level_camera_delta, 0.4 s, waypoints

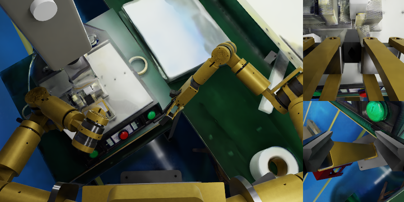R 52 1148 309, -51 77 -39, 25 56 79, 61. L -235 1068 339, -23 89 38, 84 -1 54, 0. Camera 1337, 0 95 32, 100 0 0

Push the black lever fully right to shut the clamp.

R500500500500500500502 L450500459460520478500
